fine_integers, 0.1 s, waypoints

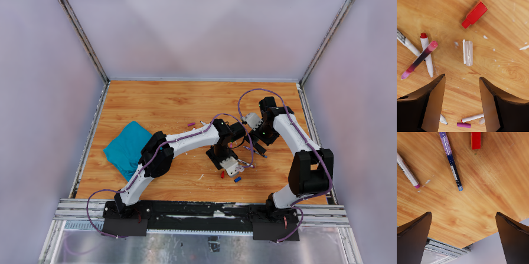R 274 -290 99, 13 2 -99, 75 -66 9, 87. L 228 -78 55, -14 -12 -98, -53 85 -2, 47. Camera -178 -12 970, 51 3 -86, 3 -100 -1
27386,-29043,9870,28216,12799,2043,8720,22816,-7803,5485,8219,-28557,1079,4694

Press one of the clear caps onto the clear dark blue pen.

27443,-29092,9837,28246,12732,2130,8720,21942,-7662,5621,7911,-28398,762,4754
